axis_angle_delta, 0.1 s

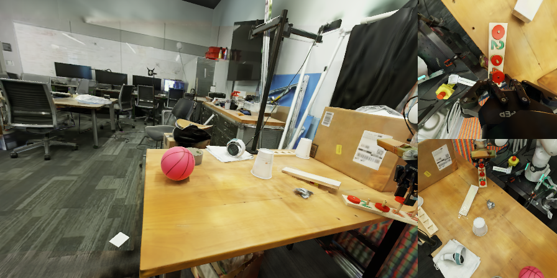R 350 -239 70, 0 0 -100, 81 -59 0, 36. Camera 91 535 330, 91 -30 -29, -28 -95 13

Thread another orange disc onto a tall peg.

position: 0.0 0.0 -0.5; rotation: -0.46 -0.64 -0.62 0.8; gripper: 0.0
